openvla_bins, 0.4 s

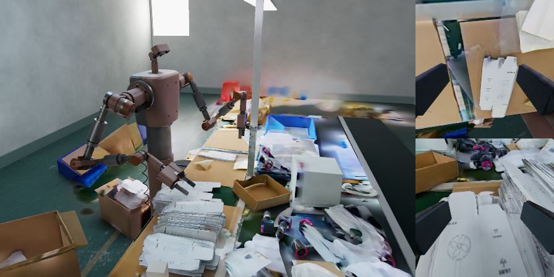R -91 249 1557, 81 58 -11, -35 32 -88, 78. L 240 -21 2231, -2 97 26, -34 23 -91, 78. Camera 907, 0 -94 -34

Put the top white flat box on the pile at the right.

190 96 104 160 107 201 255 94 162 56 65 121 152 255
